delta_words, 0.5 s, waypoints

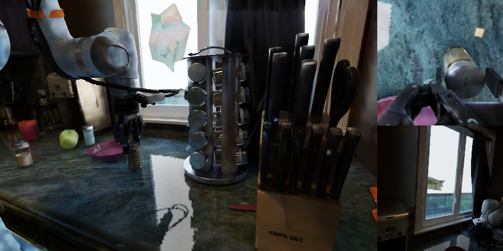R -193 205 563, -1 100 0, -23 -1 -97, 59. Camera 278, -1 24 97, 100 4 0

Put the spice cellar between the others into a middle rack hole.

R down 1 tipaway 0 close 54
